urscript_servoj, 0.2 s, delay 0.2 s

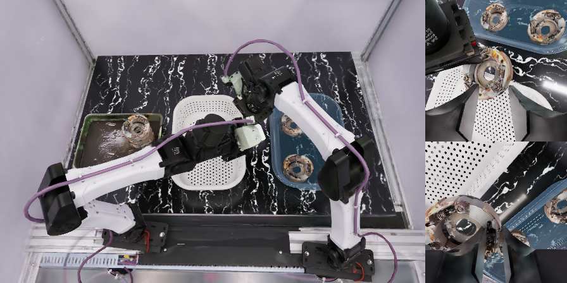R joints 39 116 114 -67 -3 -11, 340 -25 180, 25 27 -93, 77 -64 2, 20. L joints -55 72 57 -13 -5 22, 248 4 234, 58 -67 -47, -81 -45 -37, 41. Camera -161 -2 973, 47 10 -88, 13 -99 -4
servoj([0.6763, 2.0327, 1.9932, -1.1626, -0.0581, -0.1891]) # right
rq_move(195) # right
servoj([-0.9612, 1.2637, 0.9899, -0.2216, -0.0910, 0.3846]) # left
rq_move(134) # left

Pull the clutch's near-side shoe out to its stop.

servoj([0.6766, 1.9961, 2.0069, -1.1694, -0.0732, -0.1785]) # right
rq_move(255) # right
servoj([-0.9909, 1.3131, 0.9964, -0.1739, -0.1176, 0.3535]) # left
rq_move(132) # left
